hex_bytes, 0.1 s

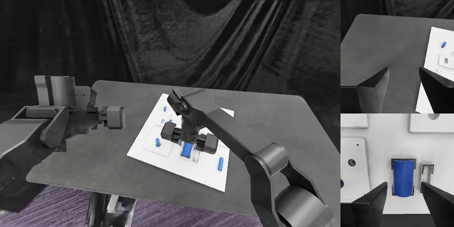R 60 497 252, 1 100 4, 94 0 -34, 47. L -224 362 301, 2 66 75, 100 0 -2, 43. Camera 555, -1 77 64, 100 1 0

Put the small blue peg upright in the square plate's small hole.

85D84D7F78638677BBAB18008008008008008007FF
